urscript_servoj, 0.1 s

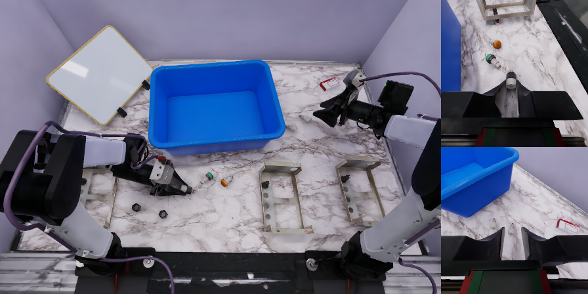R joints -17 109 61 10 -62 -37, 452 -293 91, 60 74 -29, 78 -62 3, 42. L joints -6 102 39 -40 71 103, 199 141 21, -16 -93 -33, -99 17 0, 23. Camera -24 32 715, 47 0 -89, 1 -100 1
servoj([-0.2929, 1.8943, 1.0584, 0.1742, -1.0809, -0.6443]) # right
rq_move(136) # right
servoj([-0.0999, 1.7760, 0.6878, -0.7016, 1.2384, 1.8057]) # left
rq_move(191) # left

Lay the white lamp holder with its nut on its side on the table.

servoj([-0.3055, 1.9216, 1.0195, 0.1974, -1.0663, -0.6381]) # right
servoj([-0.0937, 1.8004, 0.6702, -0.6928, 1.2912, 1.8190]) # left
rq_move(220) # left
